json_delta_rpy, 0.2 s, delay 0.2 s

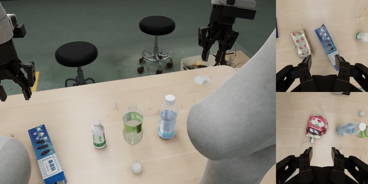R 358 -373 241, -22 20 -95, -3 98 21, 42. L 295 216 244, 1 0 -100, -15 -99 0, 52. Camera -247 22 629, 76 -19 -62, -24 -97 0

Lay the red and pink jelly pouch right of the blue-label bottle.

{"right": {"position": {"x": -0.7, "y": -0.7, "z": -0.2}, "rotation": {"roll": -0.2, "pitch": 0.2, "yaw": -0.3}, "grip": 0.49}}
